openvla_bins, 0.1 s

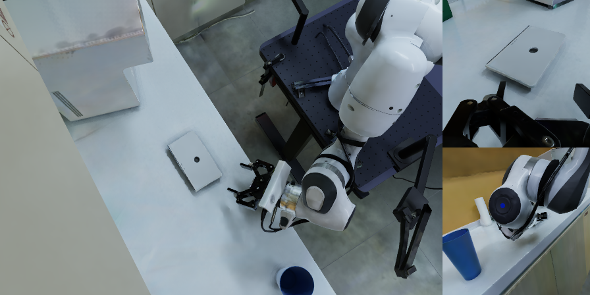R 41 89 1035, -82 -25 52, 45 -84 30, 82. Camera 1082, 0 -29 -96

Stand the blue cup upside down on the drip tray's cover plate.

141 138 125 130 116 113 255
